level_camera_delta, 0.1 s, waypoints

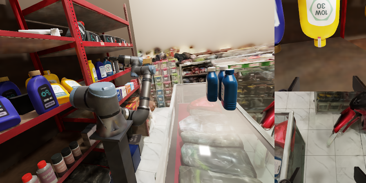R 742 -77 638, 17 88 44, 95 -2 -32, 88. L -275 -23 1146, -96 -26 2, -2 -1 -100, 87. Camera 178, -4 27 96, 99 16 0

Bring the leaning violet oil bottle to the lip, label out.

L484500531502501499488
